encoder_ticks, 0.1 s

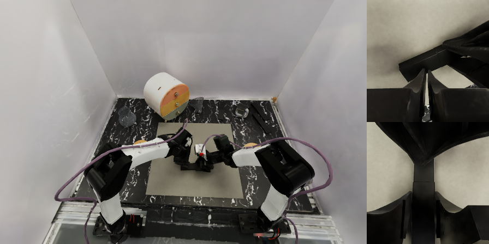R joints 27 103 40 13 -52 -43, 258 -41 25, -1 88 -48, 100 1 0, 34. L joints -43 107 68 -28 8 -30, 260 9 41, 20 -36 -91, -27 -91 30, 0. Camera -81 8 817, 62 2 -78, -1 -100 -3
2357,3225,2501,2199,1455,1554,34,1560,3264,2822,1731,2136,1702,0

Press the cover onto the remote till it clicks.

2352,3226,2501,2198,1452,1553,18,1577,3225,2863,1647,2117,1719,0
